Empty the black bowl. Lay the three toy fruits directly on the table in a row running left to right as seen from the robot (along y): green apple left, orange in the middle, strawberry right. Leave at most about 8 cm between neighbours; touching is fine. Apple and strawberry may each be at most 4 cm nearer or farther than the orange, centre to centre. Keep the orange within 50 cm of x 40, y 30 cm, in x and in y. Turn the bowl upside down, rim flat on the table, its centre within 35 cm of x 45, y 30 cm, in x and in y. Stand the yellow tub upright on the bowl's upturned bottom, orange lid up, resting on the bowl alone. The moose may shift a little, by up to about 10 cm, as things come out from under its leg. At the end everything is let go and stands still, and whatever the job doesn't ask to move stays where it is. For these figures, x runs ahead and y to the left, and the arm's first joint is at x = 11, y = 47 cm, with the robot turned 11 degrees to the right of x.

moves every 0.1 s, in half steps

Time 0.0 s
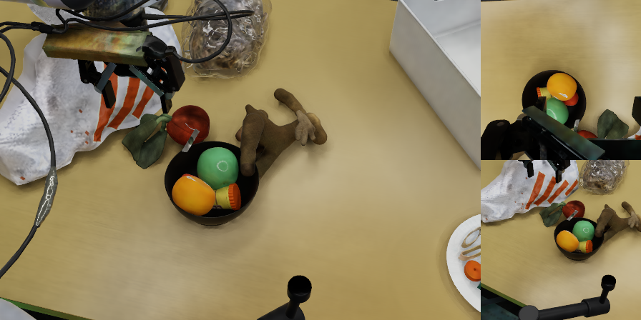C554 R461705417510597478404515524083e404632324

R512526502506510501500
R526554505510518502500
R537578509516528503500
R543592512517532505500
R541592512519534506500
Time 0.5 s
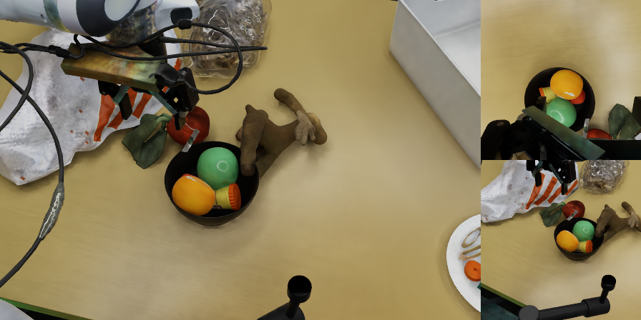C554 R467715418507598482407513535083e405631325

R538590513519534506500
R536588513519534506500
R536586515519534506500
R534588514520532504500
R532590514518530503500
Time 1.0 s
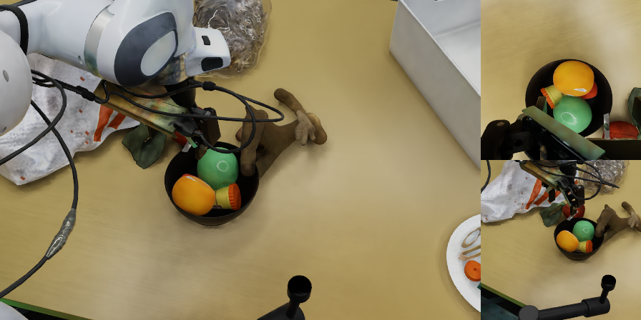C554 R474732419502600491415506553083e408631329

R528588511516528503500
R519562510512520502500
R515554509510516502500
R511544508510512502500
R509544508508512501500
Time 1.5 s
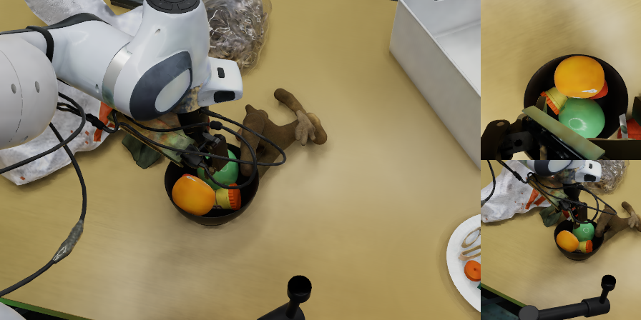C554 R477743420501600496420503561083e411631333

R509540506508510501500
R507532505506508501500
R507528505506508501500
R505522505506506501500
R505522505506506501500
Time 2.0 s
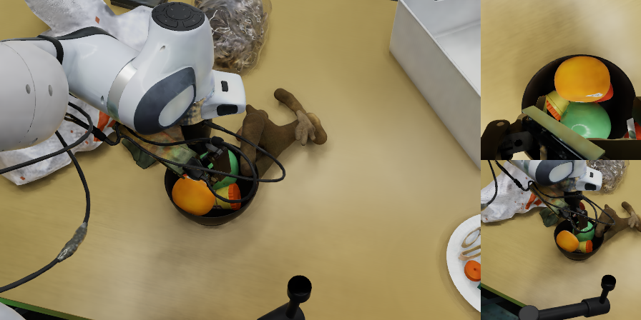C554 R478749420500600498422501563083e413631336

R503522505504506501500
R503522505504504501500
R503518505504504501500
R503512505504504501500
R503506505504504501500
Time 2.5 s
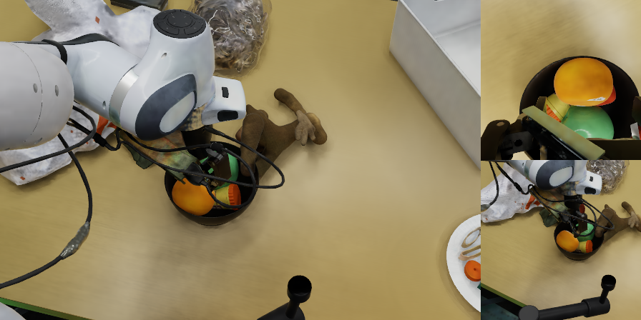C554 R478752420500600498423501563083e414631338

R503504505504504501500
R503502505504504501500
R503502505504504501500
R504502503
hold
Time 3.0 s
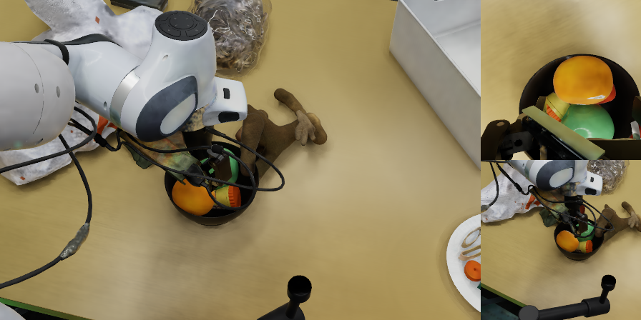C554 R478752421499600499423500564083e414631338

hold
hold
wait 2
R500520502
R499538504
R499556504
